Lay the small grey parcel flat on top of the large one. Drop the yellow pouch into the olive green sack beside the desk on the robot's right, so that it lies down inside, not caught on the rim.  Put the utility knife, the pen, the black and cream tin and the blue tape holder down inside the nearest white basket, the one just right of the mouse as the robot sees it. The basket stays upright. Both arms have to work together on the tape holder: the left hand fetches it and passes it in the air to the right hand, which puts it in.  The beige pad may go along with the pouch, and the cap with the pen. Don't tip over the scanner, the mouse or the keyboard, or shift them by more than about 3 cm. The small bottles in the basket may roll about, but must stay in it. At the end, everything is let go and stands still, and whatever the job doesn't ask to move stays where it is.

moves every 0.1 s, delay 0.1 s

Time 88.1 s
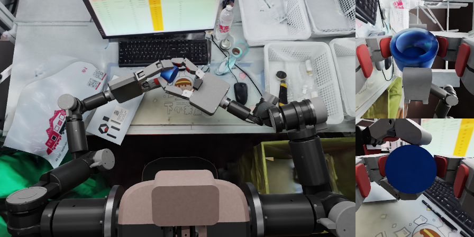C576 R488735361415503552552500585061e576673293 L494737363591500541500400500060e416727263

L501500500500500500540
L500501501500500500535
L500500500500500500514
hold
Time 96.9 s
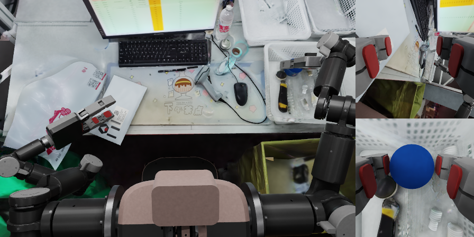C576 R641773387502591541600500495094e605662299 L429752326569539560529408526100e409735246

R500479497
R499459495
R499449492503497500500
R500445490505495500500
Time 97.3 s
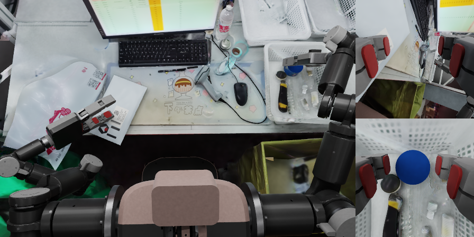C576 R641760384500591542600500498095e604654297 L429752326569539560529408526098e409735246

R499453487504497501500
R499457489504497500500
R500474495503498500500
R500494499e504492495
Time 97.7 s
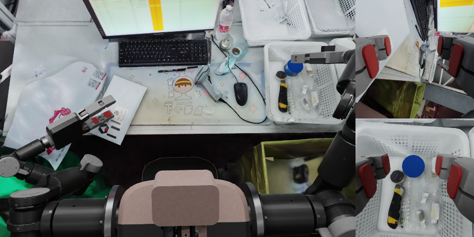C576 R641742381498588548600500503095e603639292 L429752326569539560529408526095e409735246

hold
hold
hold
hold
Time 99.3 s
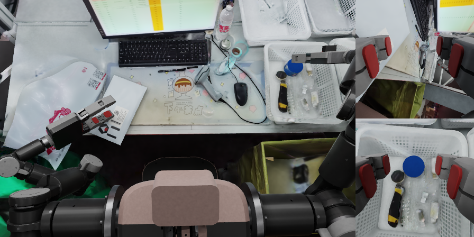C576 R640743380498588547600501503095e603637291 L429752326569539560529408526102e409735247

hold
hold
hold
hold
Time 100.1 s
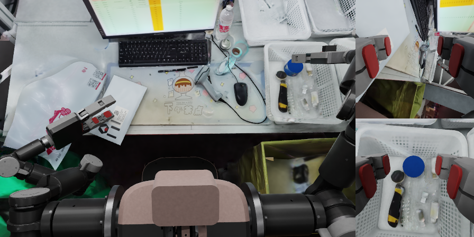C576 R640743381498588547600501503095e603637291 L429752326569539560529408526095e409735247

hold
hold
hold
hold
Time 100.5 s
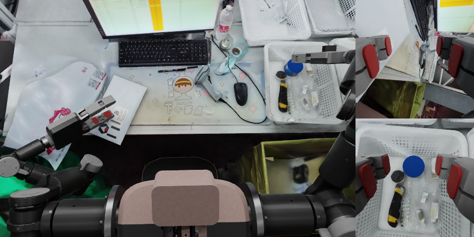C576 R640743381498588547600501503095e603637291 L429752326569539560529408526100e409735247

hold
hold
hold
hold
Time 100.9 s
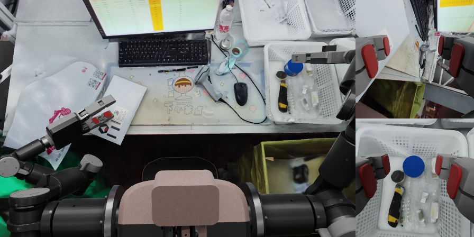C576 R640743381498588547600501503095e603637291 L429752326569539560529408526098e409735247

hold
hold
hold
hold
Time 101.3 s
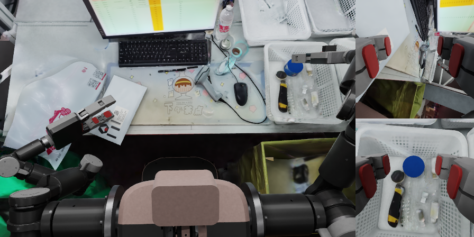C576 R640743381498588547600501503095e603637291 L429752326569539560529408526095e409735247

hold
hold
hold
hold
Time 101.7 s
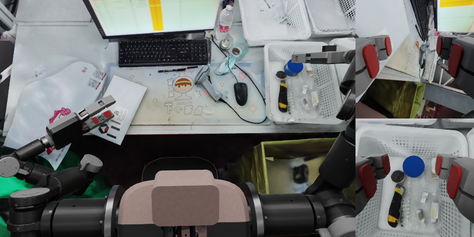C576 R640743381498588547600501503095e603637291 L429752326569539560529408526102e409735247

hold
hold
hold
hold
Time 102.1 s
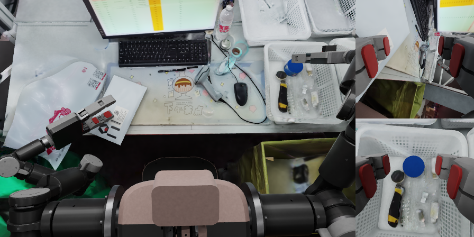C576 R640743381498588547600501503095e603637291 L429752326569539560529408526098e409735247

hold
hold
L498512500
L496524501
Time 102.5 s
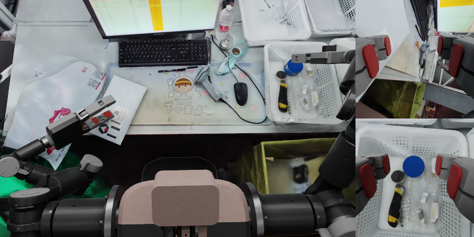C576 R640743381498588547600501503095e603637291 L428754327569539561530408525099e409735245

L498521499
L500513498
L500506490e507499500
L500502482e508499499
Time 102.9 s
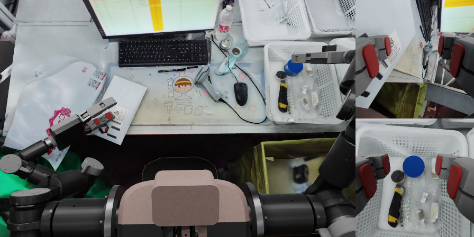C576 R640743381498588547600501503095e603637291 L428759323570539560530408525099e411736243

L500500482
L500501481
L500501485
L499500489
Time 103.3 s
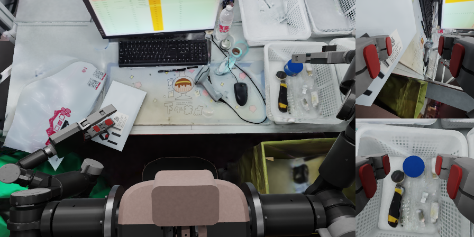C576 R640743381498588547600501503095e603637291 L429759316570539561530408525099e412735242

L496490490e500497509
L494481490e496496515
L485486478503496498500
L476495464505494496500
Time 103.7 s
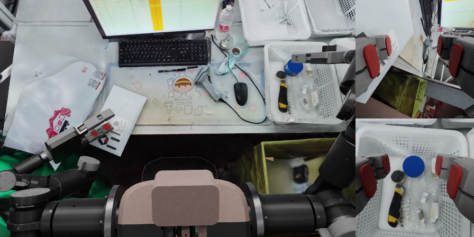C576 R640743381498588547600501503095e603637291 L424754308569535564526406523099e409736238

L471500457505493495500
L471502454505493495500
L469505454504492494500
L470504454504492494500e488499447
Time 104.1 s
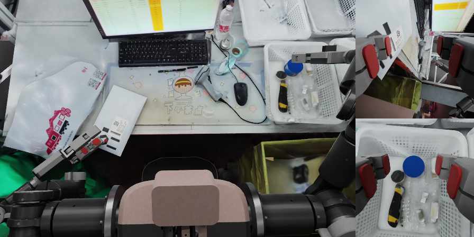C576 R640743381498588547600501503095e603637291 L414755291565525572518403518102e407738226

L479523466504487495500e508497457
L488541479505483495500
L497544490504484495500
L502542499503485496500
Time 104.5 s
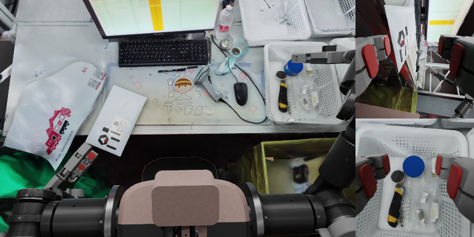C576 R640743381498588547600501503095e603637291 L408768280549516586509401513096e409737213

L503523500501492497500
L502505499
hold
hold
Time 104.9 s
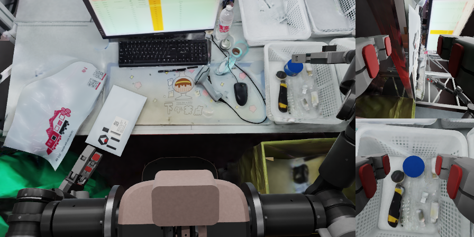C576 R640743381498588547600501503095e603637291 L409774281543513589505401512096e413737212

hold
hold
hold
hold
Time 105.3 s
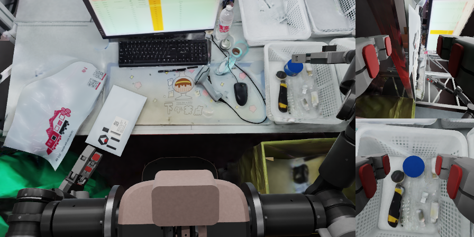C576 R640743381498588547600501503095e603637291 L409774281543513589505401512102e413737212

hold
hold
hold
hold
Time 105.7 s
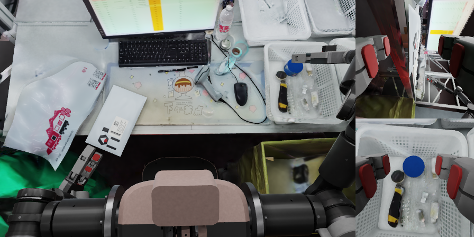C576 R640743381498588547600501503095e603637291 L409774281543513589505401512097e413737212

hold
hold
hold
hold
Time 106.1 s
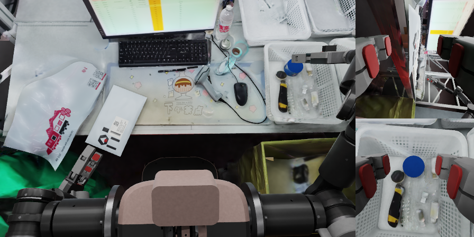C576 R640743381498588547600501503095e603637291 L409774281543513589505401512096e413737212

hold
hold
hold
hold
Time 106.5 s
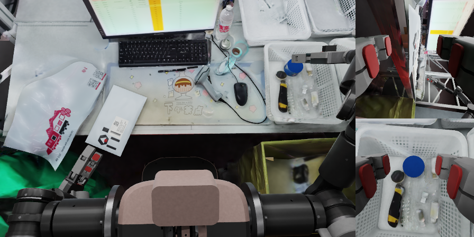C576 R640743381498588547600501503095e603637291 L409774281543513589505401512100e413737212

hold
hold
hold
hold
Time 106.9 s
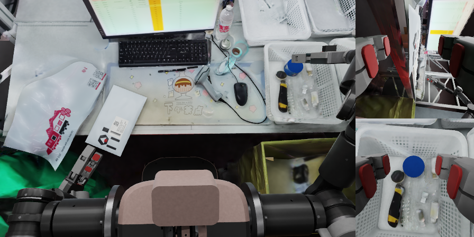C576 R640743381498588547600501503095e603637291 L409774281543513589505401512097e413737212

hold
hold
hold
hold
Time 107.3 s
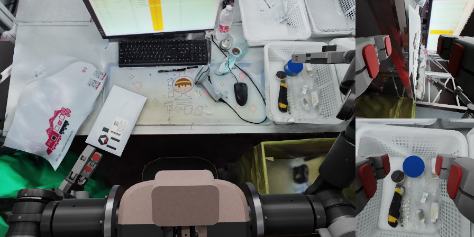C576 R640743381498588547600501503095e603637291 L409774281543513589505401512096e413737212

hold
hold
hold
hold
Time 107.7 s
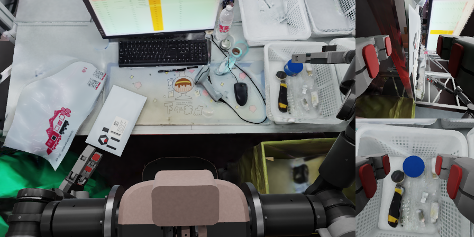C576 R640743381498588547600501503095e603637291 L409774281543513589505401512100e413737212

hold
hold
hold
hold
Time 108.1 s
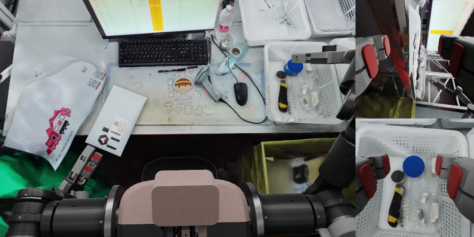C576 R640743381498588547600501503095e603637291 L409774281543513589505401512097e413737212

hold
hold
hold
hold
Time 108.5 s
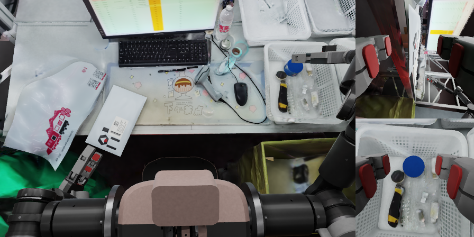C576 R640743381498588547600501503095e603637291 L409774281543513589505401512096e413737212

hold
hold
hold
hold
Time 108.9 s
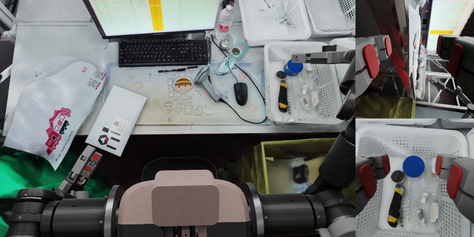C576 R640743381498588547600501503095e603637291 L409774281543513589505401512102e413737212

hold
hold
hold
L507502510500500500472
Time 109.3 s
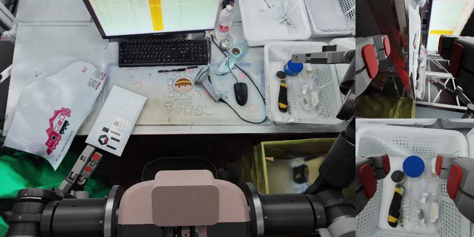C576 R640743381498588547600501503095e603637291 L409774281543513589505401512097e414737213

L514505520500500500474
L515504522500500500496
L513503521500500500489
L510502518500500500493
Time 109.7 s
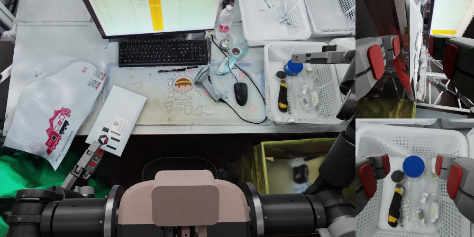C576 R640743381498588547600501503095e603637291 L414776289543514589505401513059e418737217

L508502515
L506502512501500500505
L505500509
L503500505500500500479
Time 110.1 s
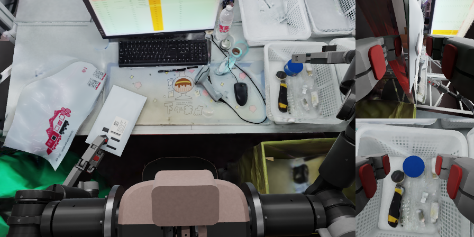C576 R640743381498588547600501503095e603637291 L416777294543513589506401512041e421736221

L501500502500500500481
L500500500500500500483
L500500500500500500487
hold
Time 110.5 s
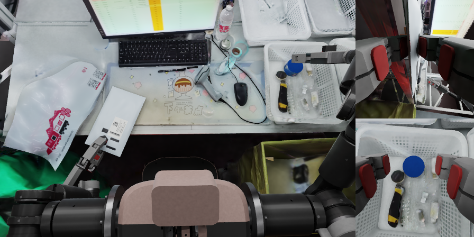C576 R640743381498588547600501503095e603637291 L416777295543513589506401512007e422736221

L500500500500500500509
hold
hold
L499495500
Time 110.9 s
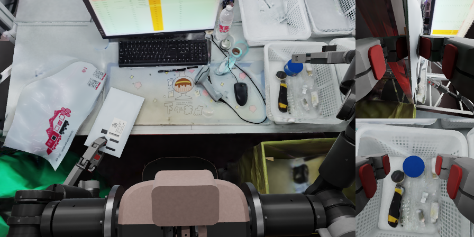C576 R640743381498588547600501503095e603637291 L416777295543514589506401512011e422736222

L498490500
L497481503502500499500
L497473506504500498500
L496471507504500498500
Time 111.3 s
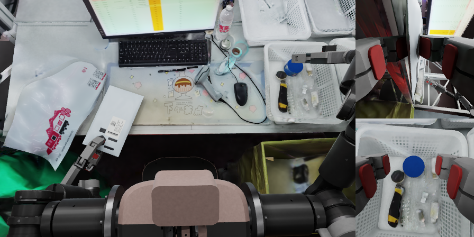C576 R640743381498588547600501503095e603637291 L416769296543510590504401509011e422736223

L496471507504500498500
L497484504
L499497501
hold
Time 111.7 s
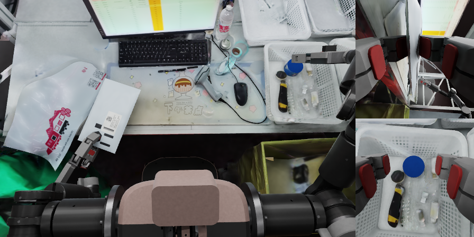C576 R640743381498588547600501503095e603637291 L415762298543506590503400505011e421736224

hold
L486487499
L471475498
L463474496
L458475495501499500500
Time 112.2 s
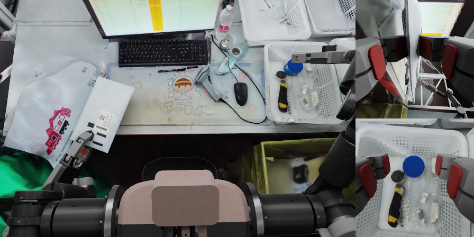C576 R640743381498588547600501503095e603637291 L404753297543505590502400505011e414737223

L454484493500498500500
L451493491498498500500
L451497490498497500500
L451500490498497500500
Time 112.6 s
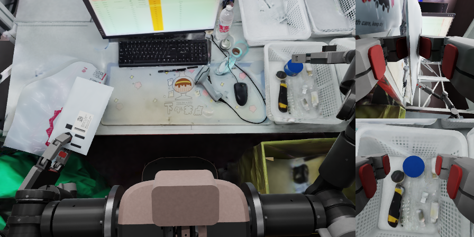C576 R640743381498588547600501503095e603637291 L384749293540507591501400507011e398737217

L450501490497497500500
L450501490497497500500
L453501490498498500500
L455500490498498499500
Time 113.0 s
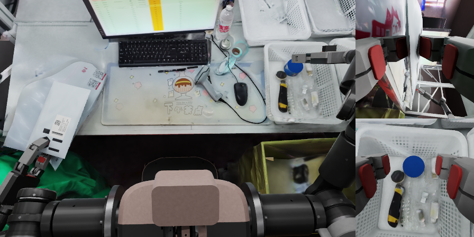C576 R640743381498588547600501503095e603637291 L363749288536509593500400510011e382732211

L461506492496497499500
L466512493494497500500
L477517495493497500500
L484521497493497500500
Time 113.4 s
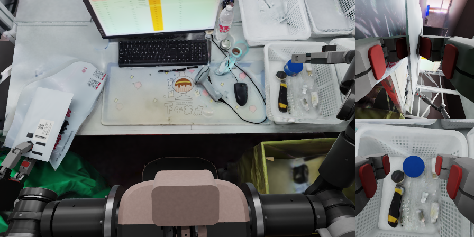C576 R640743381498588547600501503095e603637291 L348753285531516593498402518011e371726207

L489519498494497500500
L492516498494497500500e501502504
L494511499496498500500
L496506500498499500500
